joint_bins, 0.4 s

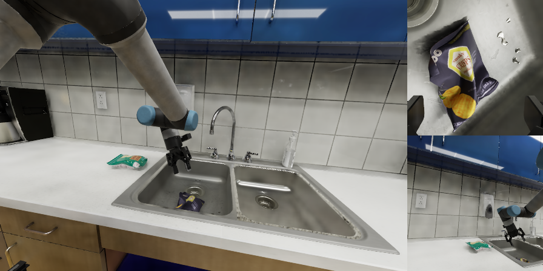R joints -190 -56 93 -115 -117 25, 599 -81 42, -26 -41 -87, -46 -74 49, 85. Camera 33 -238 350, 97 12 -23, 14 -99 6

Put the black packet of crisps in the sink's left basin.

done
